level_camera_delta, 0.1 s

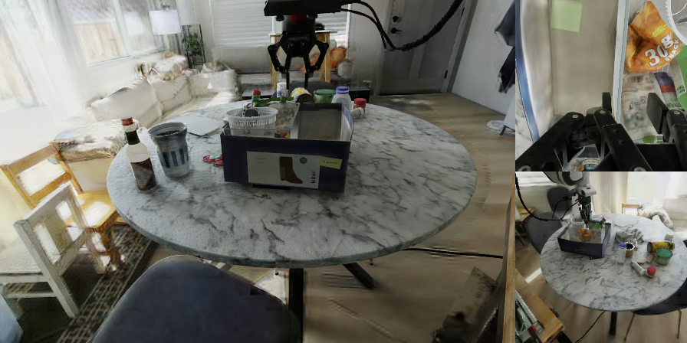R 88 139 669, 0 100 -3, -98 0 20, 40. Camera 339, -3 49 87, 100 6 0

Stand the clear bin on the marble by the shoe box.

R499538494500501500501
